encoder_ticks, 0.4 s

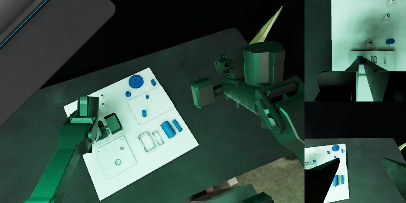R joints -2 70 74 -44 1 -1, 352 -261 286, 77 -3 -64, -3 -100 1, 86. L joints -22 113 80 -39 -9 -27, 411 115 50, 34 4 -94, 12 -99 0, 7. Camera 131 -8 757, 41 -14 -90, -36 -93 -2
2030,2840,2885,1550,2055,2041,86,1800,3331,2954,1601,1941,1739,7

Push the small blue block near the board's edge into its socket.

2030,2840,2885,1550,2055,2041,86,1799,3326,2944,1605,1942,1740,0
